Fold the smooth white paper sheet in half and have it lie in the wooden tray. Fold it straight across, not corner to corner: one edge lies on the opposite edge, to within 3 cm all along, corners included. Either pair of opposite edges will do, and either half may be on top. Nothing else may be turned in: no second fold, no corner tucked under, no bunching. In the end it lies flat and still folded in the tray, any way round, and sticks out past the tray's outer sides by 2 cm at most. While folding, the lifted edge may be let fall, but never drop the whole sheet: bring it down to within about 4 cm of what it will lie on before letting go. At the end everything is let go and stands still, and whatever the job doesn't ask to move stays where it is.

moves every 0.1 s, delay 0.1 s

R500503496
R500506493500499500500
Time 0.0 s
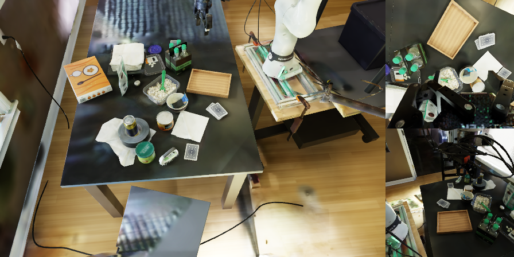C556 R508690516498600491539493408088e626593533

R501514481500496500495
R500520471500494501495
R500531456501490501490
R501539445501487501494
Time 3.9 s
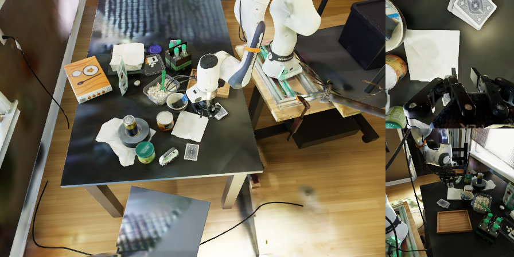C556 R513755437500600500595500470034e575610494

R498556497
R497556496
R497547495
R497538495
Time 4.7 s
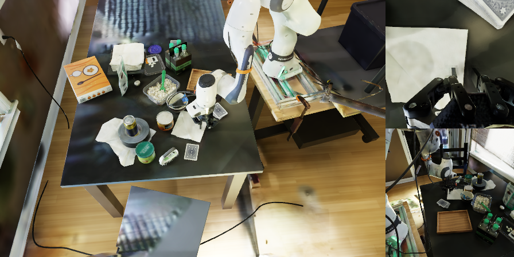C556 R513778437500600500596500472034e564623486

R499506498
R499506498
R500507498500502500494
R500508498500502500494
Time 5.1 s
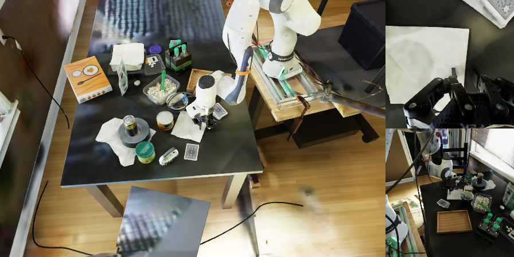C556 R512779437500600500596500472033e564623486

R500508498500502500468
R502508498500502500473
R503508498501502500476
R505509499501502499486
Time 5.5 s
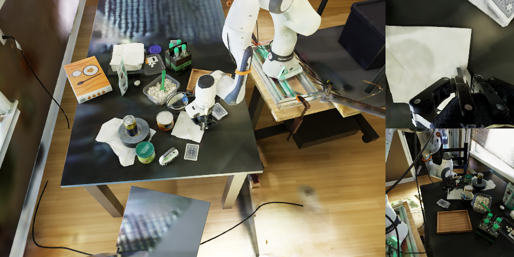C556 R511778436500600499596500472012e564624486

R503509501501503499492
R503508501501503499492
R503508501501503499492
R503508501
R503508501
R503508501
R503508501
R503508501
R503508501
R503508501
R503508501
R502505501
R502501501
R500492502
R498482503
R495467504
R494452505
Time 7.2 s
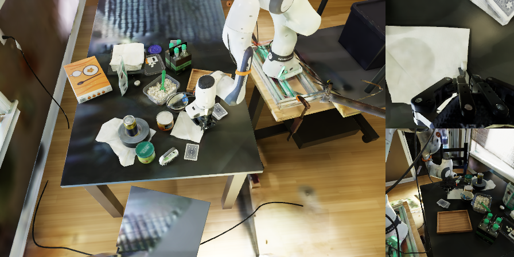C556 R511777436499600499596501471009e565622486

R494434507501503499492
R495422509501504499492
R500413510500510498492
R506409512500515498492
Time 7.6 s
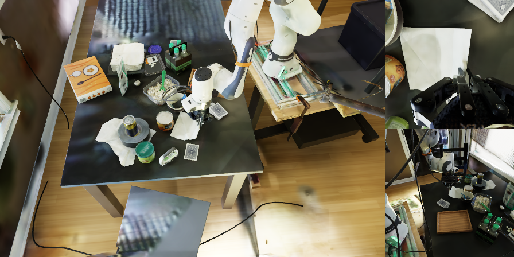C556 R505761436498600500595502469009e570615491

R513408513500522497492
R518409513499526497492
R522413516499529497492
R525418518499530497492
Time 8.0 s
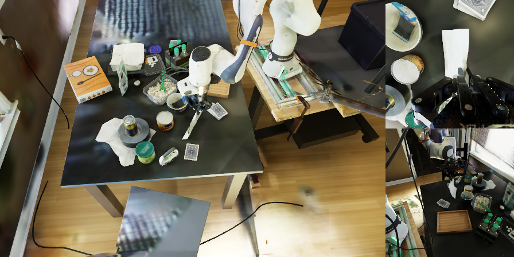C556 R503736437497600500587503450009e580604499

R529430521499528497492
R533441522499527497492
R538458524499523497492
R541471525499521496492
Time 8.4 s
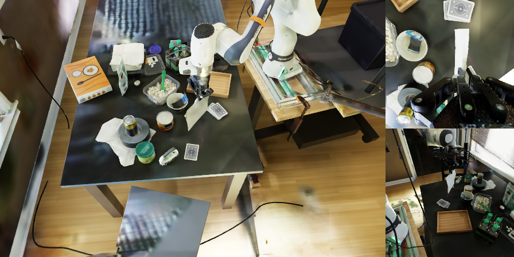C556 R506719441497600501573503432009e590598507

R543484533499521496492
R543490539499523497492
R539493553499527497492
R535494563498530498492
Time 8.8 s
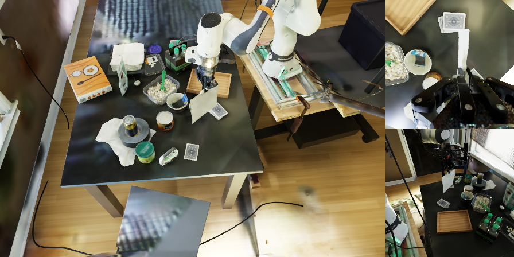C556 R513715451498600502556503417009e599594514

R528493575498534498492
R523493582497536499492
R518496585497536500492
R516499584497536500492
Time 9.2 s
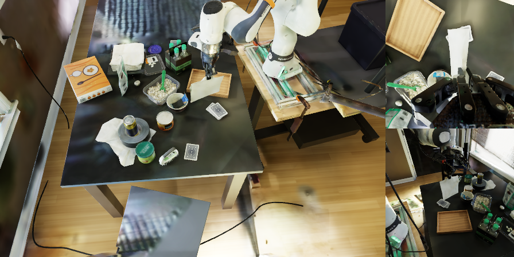C556 R516715473501600502526502403009e607592522

R514508575498532501492
R513517566498528501492
R513527552499523501492
R512535542500520501492
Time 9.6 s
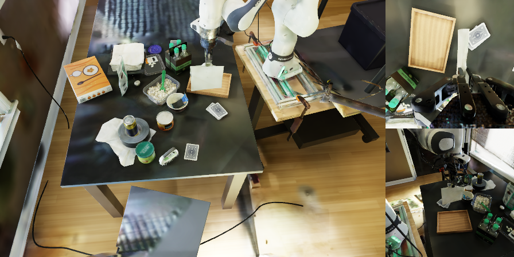C556 R516719495501600500497500400009e612592527

R511535529500516501492
R509535520501512500492
R507527512501509500492
R506521508501507500492
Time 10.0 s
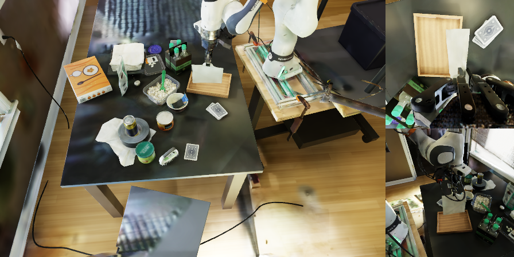C556 R517729502500600500485500401009e609592527

R505512506500505500492
R506506505500504500492
R506502504500503500492
R506500504500503500492
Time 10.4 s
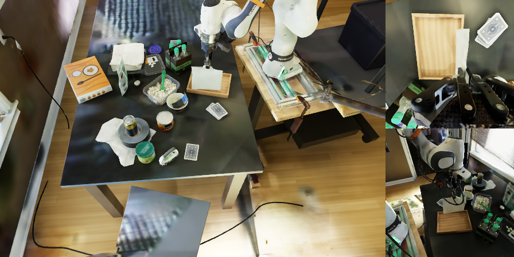C556 R517732502500600500483500401009e606592526

R507500504
R507500504
R506500503
R505499502
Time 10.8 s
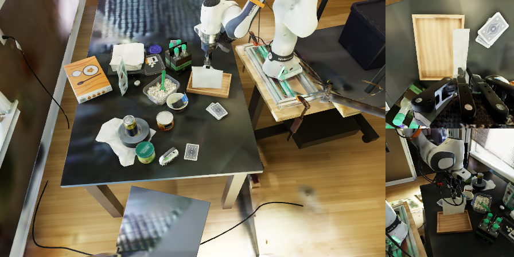C556 R518732503501600500481500402009e606592526

R504497500
R503497499
R502497499
R501498499
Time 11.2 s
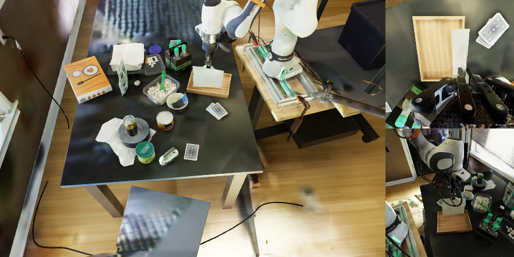C556 R519732503500600500480500402009e607592526

hold
hold
hold
hold
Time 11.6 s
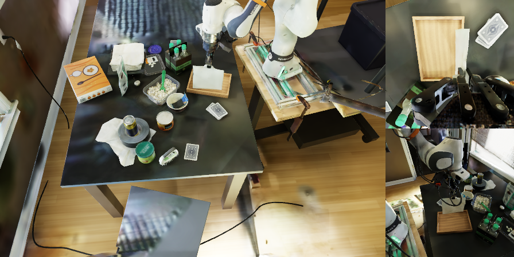C556 R519731503500600500481500402009e608592526

hold
hold
R500504501
R501507502
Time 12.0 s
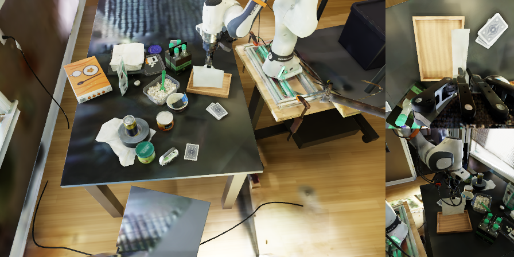C556 R519731503500600500481500402009e608592526

R502513507
R503518512
R504517523
R505515533
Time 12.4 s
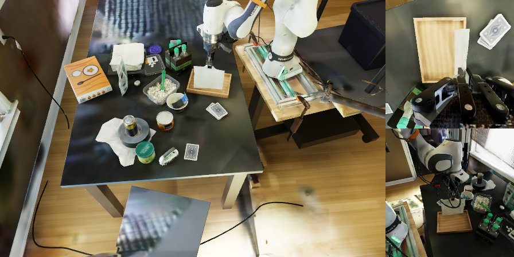C556 R521734505500600500479500402009e607592527

R506512544
R507510550
R507515548
R507520544499497501492
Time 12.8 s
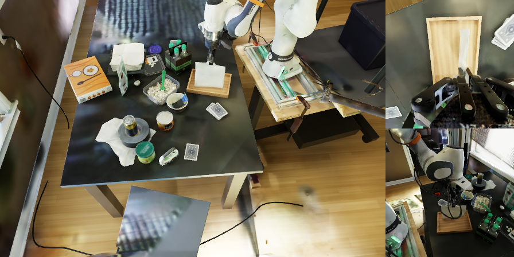C556 R523738519501600501478501402009e606592528

R507531535499497501492
R505541530499497500492
R503547522
R500550517
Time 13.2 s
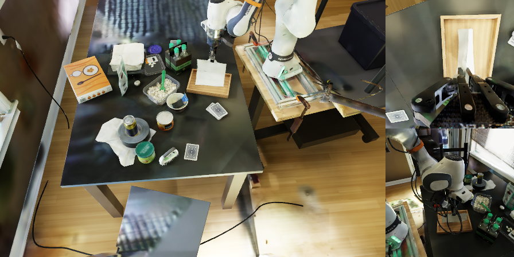C556 R525746528499600499479499402009e600594528

R496547505
R494543495
R489536479
R485531469
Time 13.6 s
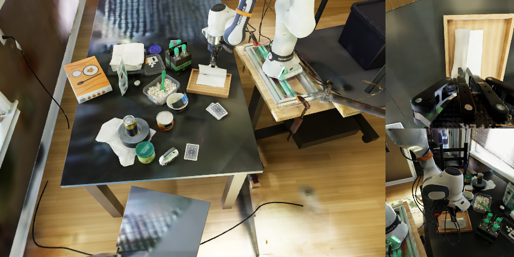C556 R527757527500600499479499402009e587597524

R483525467
R484523468
R486518476
R488515482
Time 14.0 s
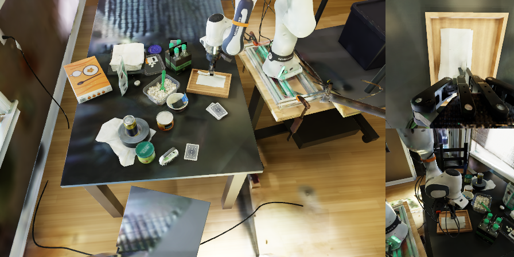C556 R525762518501600499482499402009e580600519

R490511490
R491508495
R492506498
R493505498
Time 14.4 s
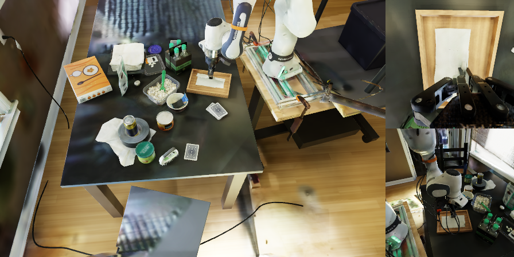C556 R523764515501600499481499402009e577602517

R494505499
R496504500
R498503502
R499501503
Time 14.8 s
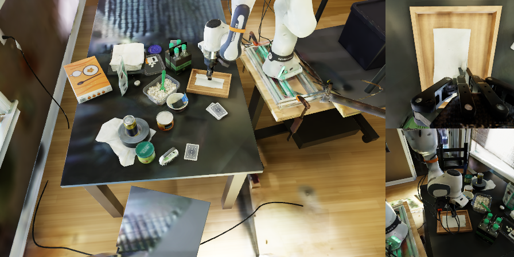C556 R522765514500600500480500402009e575602516

R500499503
R500498502
R501498501
R501498500
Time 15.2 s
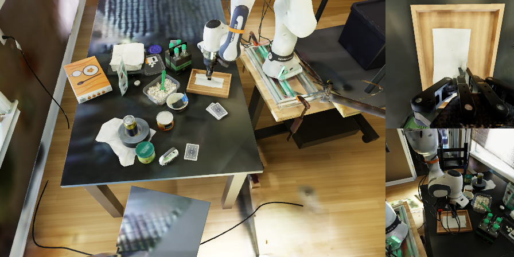C556 R522766515500600500480500402009e575603515

R501498499
R501498499
R501498499
R501498499
R501498499
R501500498
R500502497
R500508494
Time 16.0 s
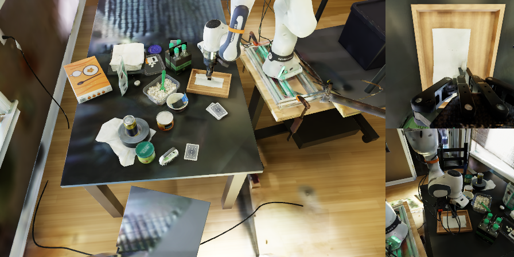C556 R522766515500600500480500402009e575603515

R499514490
R498520489
R498526491
R497525495
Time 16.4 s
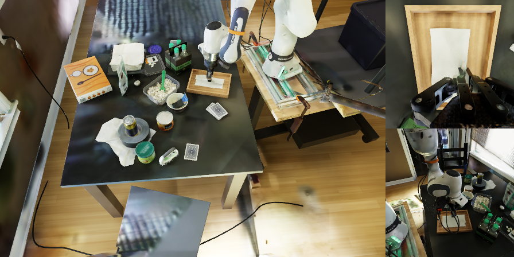C556 R522768512500600500481499402009e573604514

R496523498
R496517500
R496512501
R496508501500500500516
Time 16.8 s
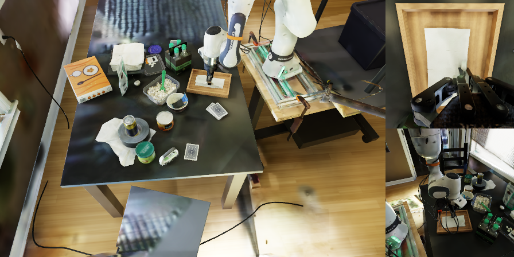C556 R522772511500600500481500402009e569607513

R497505500500500500516
R497504500500500500515
R498504500500500500506
R498500500
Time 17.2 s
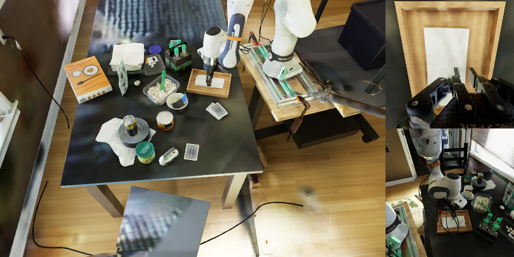C556 R522772511500600500481500402025e568607513

R498496500
R498485500
R499473500
R501456499499500499510
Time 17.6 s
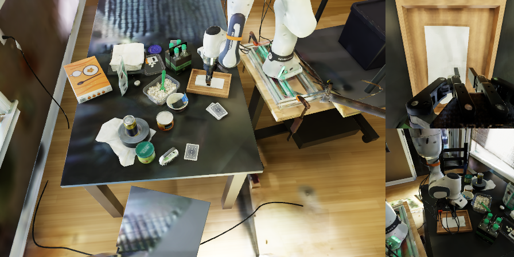C556 R520770512499600501481501402025e572605513

R504442497499500499510
R508433497499501498516
R513429496499502498509
R515436497499503498512
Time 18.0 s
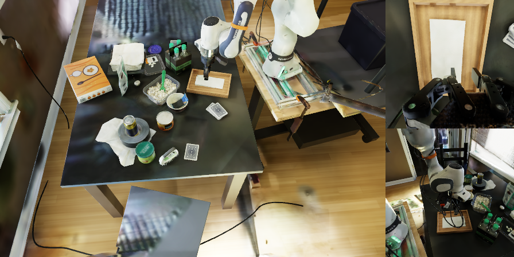C556 R517757512499600501483501401041e583599516

R515445499499503499505
R514460501500503499505
R513473503
R511486505
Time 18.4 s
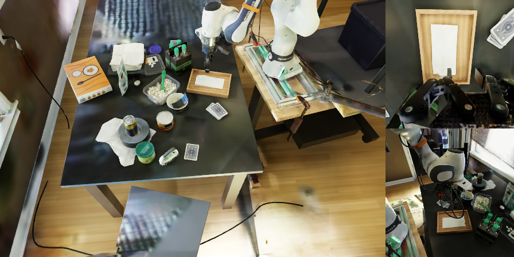C556 R519740509499600498482498402050e599593526

R510494507502502499500
R508499508503502499500
R507500509503502498500
R506500509503502499500
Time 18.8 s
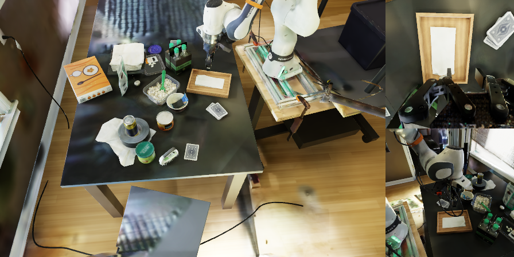C556 R520739509499600498482497402050e603593528

R505500508503502499500
R504499507502502499500
R503499505
R502499503
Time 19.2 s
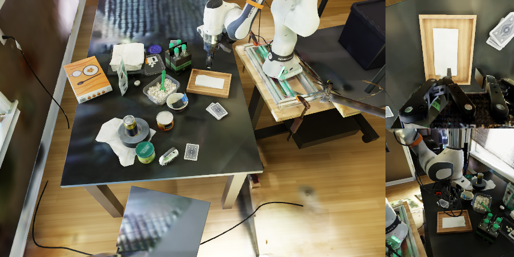C556 R521739511500600500481500402050e603593528

R501499501
hold
hold
hold
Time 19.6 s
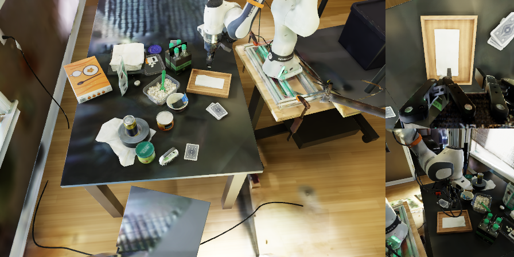C556 R521738511500600500480500402050e604593529

hold
hold
hold
hold
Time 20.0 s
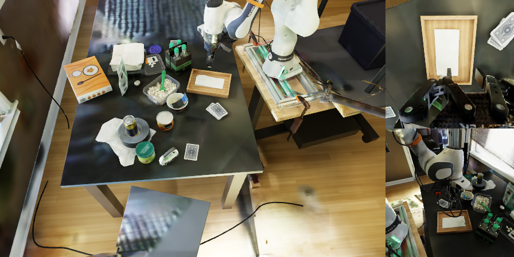C556 R521738511500600500480500402050e604593529

hold
hold
hold
hold
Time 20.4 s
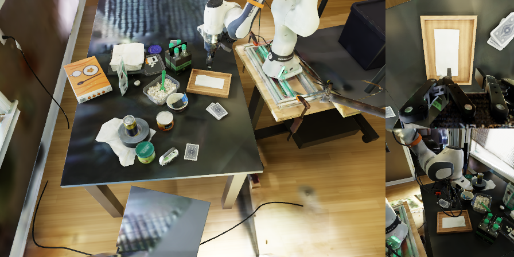C556 R521738511500600500480500402050e604593529

hold
hold
hold
hold
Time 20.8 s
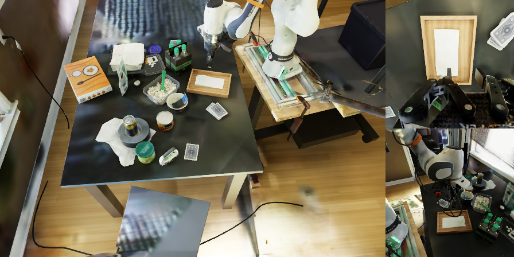C556 R521738511500600500481500402050e604593529

done
